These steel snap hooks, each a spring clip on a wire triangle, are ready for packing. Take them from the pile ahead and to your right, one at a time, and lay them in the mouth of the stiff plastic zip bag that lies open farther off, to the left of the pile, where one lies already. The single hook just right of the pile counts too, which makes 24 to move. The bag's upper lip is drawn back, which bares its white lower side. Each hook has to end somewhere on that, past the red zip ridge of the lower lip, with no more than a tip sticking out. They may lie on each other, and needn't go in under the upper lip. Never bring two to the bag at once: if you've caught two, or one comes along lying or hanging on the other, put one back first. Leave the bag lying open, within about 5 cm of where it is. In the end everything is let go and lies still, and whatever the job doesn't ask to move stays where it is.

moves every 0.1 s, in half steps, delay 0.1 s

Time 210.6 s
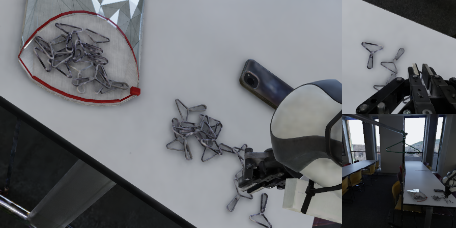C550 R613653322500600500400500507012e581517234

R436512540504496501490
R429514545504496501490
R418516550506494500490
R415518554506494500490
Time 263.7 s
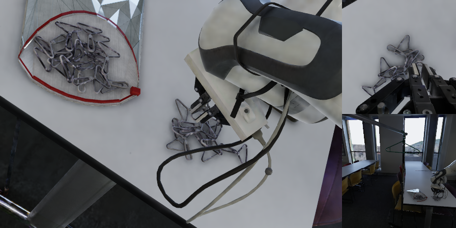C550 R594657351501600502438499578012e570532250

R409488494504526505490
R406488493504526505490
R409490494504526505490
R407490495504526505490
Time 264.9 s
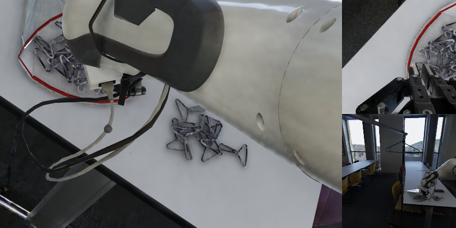C550 R551658355501600508466493594012e552532250

R456548543501512504490
R478562546499508504490
R493556547499506504490
R499546545499506504490
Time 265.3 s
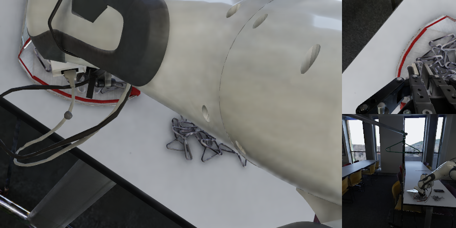C550 R544663359501600509470492595012e549538253

R498530537500506506490
R497518527500506506490
R495510517500504506490
R495506510498504507490
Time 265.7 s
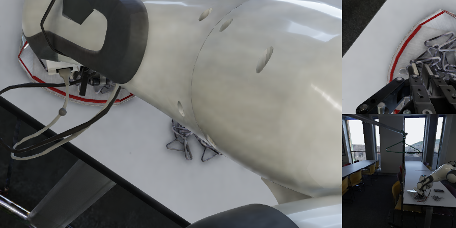C550 R545669364502600509471492595012e548544256

R494502506498504507514
R496500506498504507510
R495498504498504507510
R495498504498504507500
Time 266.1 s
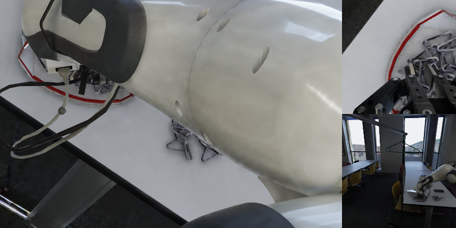C550 R545669364502600510471491595021e548544257

R496486501498502505500
R497474497
R500454481
R504434464495502504500
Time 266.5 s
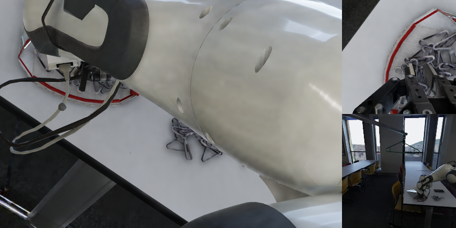C550 R545668365501599510472490595022e548544257

R531434449495506504500
R557440435493510505500
R570454428491512505500
R581468431491514505506
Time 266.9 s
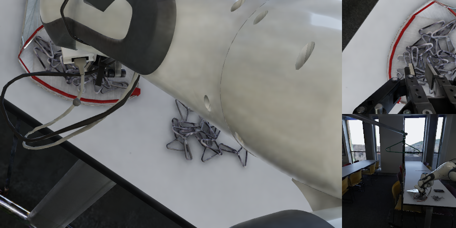C550 R550661364502599511475490596022e550539254

R583476436491514505506
R584480443492512507505
R584484449492512507500
R583486453492510507500
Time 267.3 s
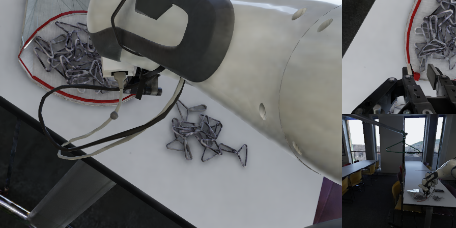C550 R564659358503600509483492598028e555534252

R583488458492510507500
R581488460493510509500
R582488462494510508500
R580488463494508508500
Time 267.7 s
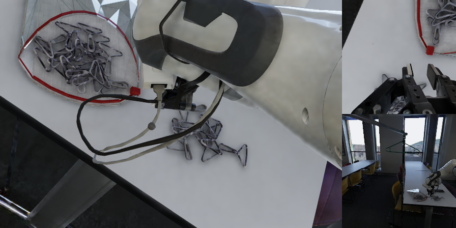C550 R577659356503600507490493599029e559533252

R580490463494508508500
R579490465493508509500
R580490467493510509500
R578492470494510508500
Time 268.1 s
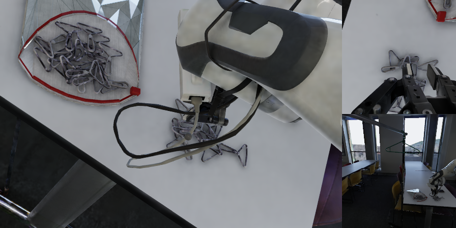C550 R592659353503600506496494600029e564533252

R580492475494510508500
R578494481494508506500
R581496484494508506500
R578500487494508506500
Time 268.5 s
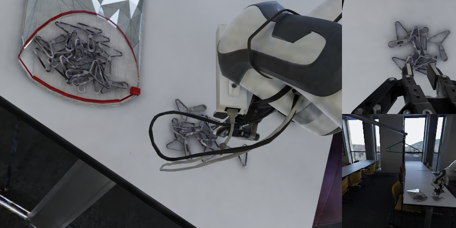C550 R608658349503600503505496600029e570533252

R573504489494508508500
R549506495496504508500
R539506497496502508500
R532504499496502506500
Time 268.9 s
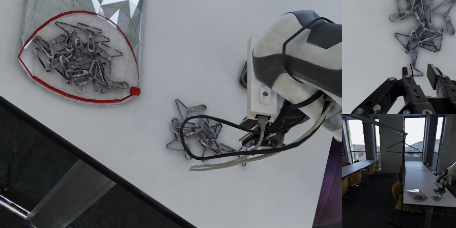C550 R619658347502600502510498599029e574535253

R527504499496502506500
R525502499498500507500
R523502498498500507500
R514502497498500507500
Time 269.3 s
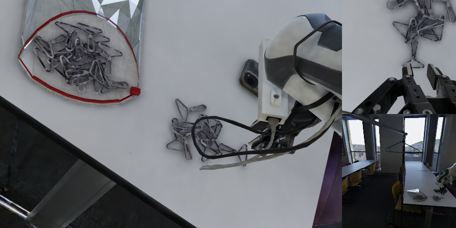C550 R624658347503600501513498599029e576536253

R512502498498498507500
R509502497496498508500
R512502498496498508500
R514502497498500507500
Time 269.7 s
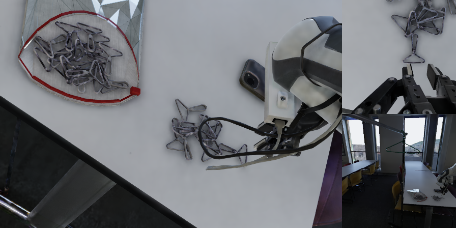C550 R627659347503600501514498599029e577537254

R510502499498498507500
R504502499498498507500
R497500499498496507500
R496500499498496507500
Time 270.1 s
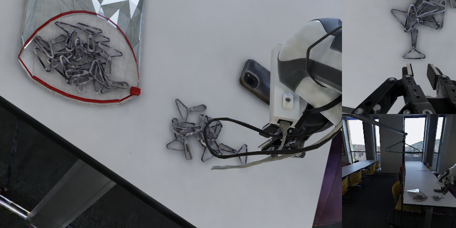C550 R629659346502600501515499599029e578538254

R493500498498496507500
R493500498498496507500
R497500499498496505500
hold
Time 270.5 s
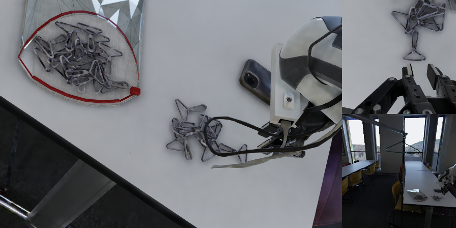C550 R629659346501600501514499599029e578538254

hold
hold
hold
hold
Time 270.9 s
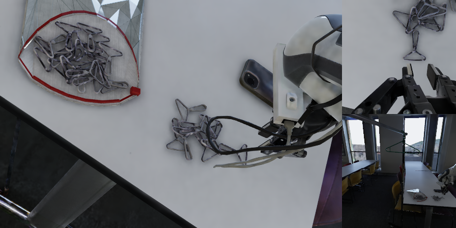C550 R629659346499600500513500599029e579538254

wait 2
R492506501
R484514502
R473526503
R466538506
R469546507
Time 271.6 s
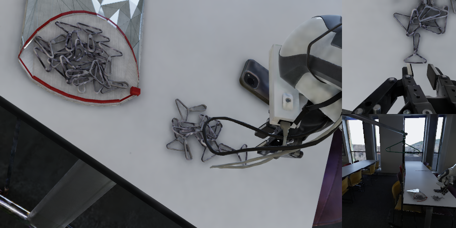C550 R627661346499600499513501599029e578539255

R475548507
R484542508503504497500
R490536508505504496500
R494528508505506496500
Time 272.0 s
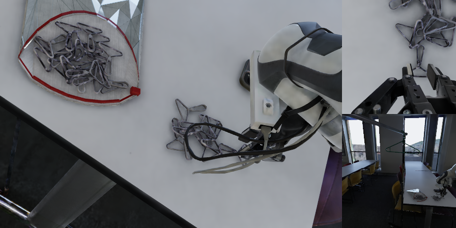C550 R624667346498600498512502599029e577542257

R495524510506506498500
R495518510506506498500
R495518510506504498500
R497518510504504499500
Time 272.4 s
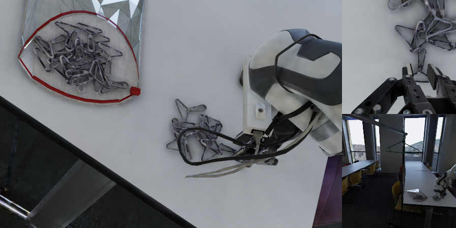C550 R623670346499600498512502599029e577544258

R497516510504504499500
R497514510504504499500
R498512511506504498500
R498508511506504498500
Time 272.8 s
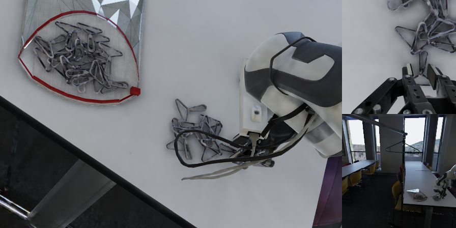C550 R623672346499600498512502599029e577545258

R500506511506504498500
R499504509506504498500
R499502509506504498500
R499502509504504499500
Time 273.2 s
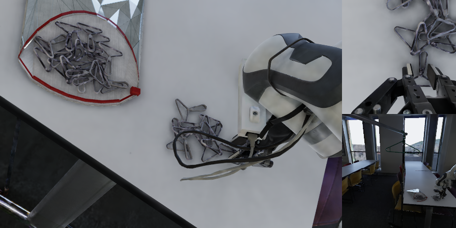C550 R623673346499600498512502599029e577545258

R498504505
hold
hold
hold
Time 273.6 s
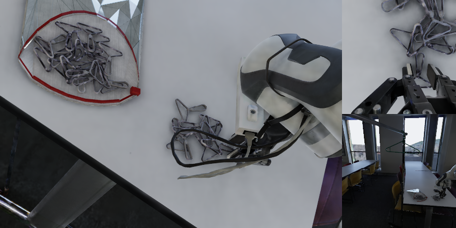C550 R623673347499600500514500599029e577545259

hold
hold
hold
R499498498499500498471
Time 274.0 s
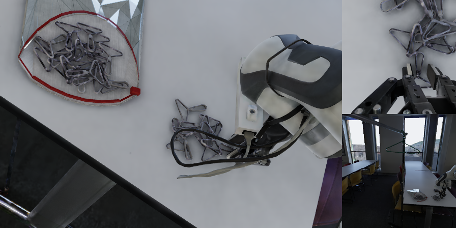C550 R623674347499600500514500599029e578545259

R499498498499500498471
R501498497499500498475
R501498496499498498485
R501498496499498498492
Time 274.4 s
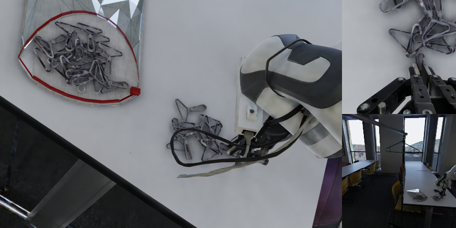C550 R623674348499600500515500599009e578545259

R499498498499498498492
R499498496500500500492
hold
hold
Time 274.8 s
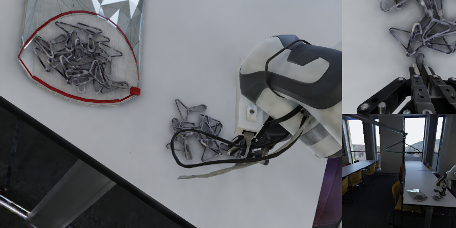C550 R623674348500600500514500599009e578545258

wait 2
R499490496
R499480496
R497462497
R497444499
R493424498
R487408494
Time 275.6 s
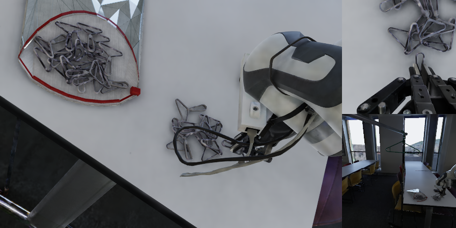C550 R623671348500600501514499599009e577544258

R478406491
R471408489
R476434487
R486460486
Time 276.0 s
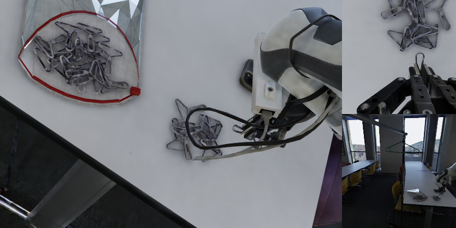C550 R620658350500600502514498599009e576537254

R496482484
R503494484
R504496488
R503494490
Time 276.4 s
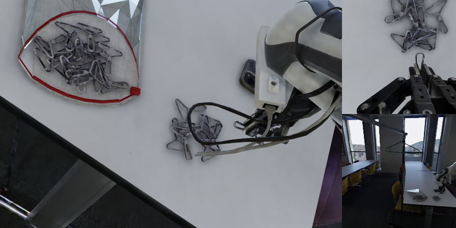C550 R619655349500600502514498599009e575535252

R502492495
R499492498
R498492501
R499496503
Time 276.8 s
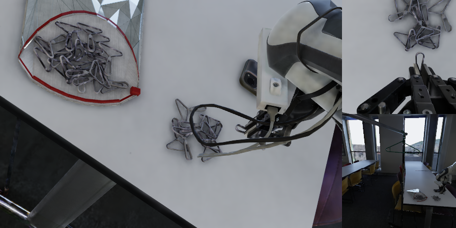C550 R619655347500600500514500599009e574534252

hold
hold
R503502503
R503502503
R501502504
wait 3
R501504502
R486504507500488500492
R470504511500478500492
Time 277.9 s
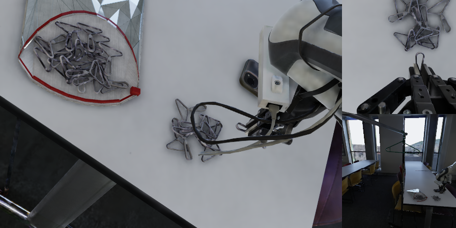C550 R619654347500600500514500599009e574534252

R445504518502462499492
R428504524503452501492
R418504525504446501492
R416502528506442500492
